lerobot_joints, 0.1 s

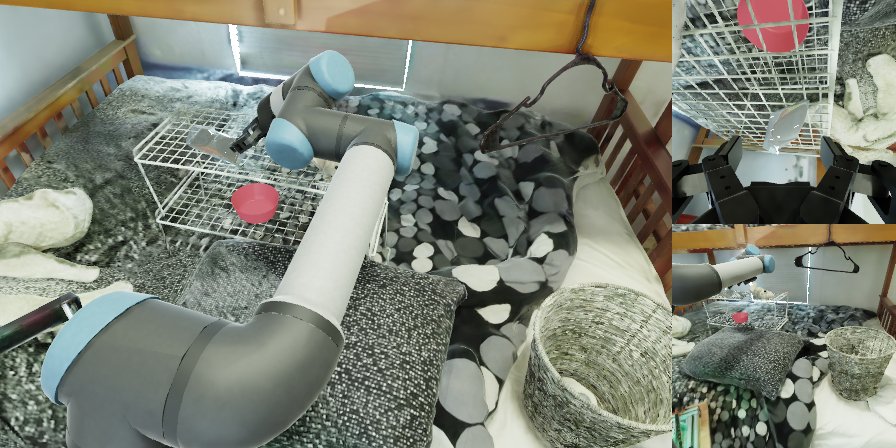R joints -138 -53 50 -102 -44 102, 762 -374 433, 66 36 -67, -56 82 -11, 70. Camera 10 -155 938, 61 -36 -71, -49 -87 1
{"j1.pos": -137.8, "j2.pos": -53.0, "j3.pos": 49.6, "j4.pos": -101.6, "j5.pos": -43.6, "j6.pos": 101.9, "grip.pos": 82}

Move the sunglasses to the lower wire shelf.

{"j1.pos": -134.7, "j2.pos": -47.9, "j3.pos": 46.2, "j4.pos": -102.5, "j5.pos": -43.9, "j6.pos": 109.5, "grip.pos": 83}
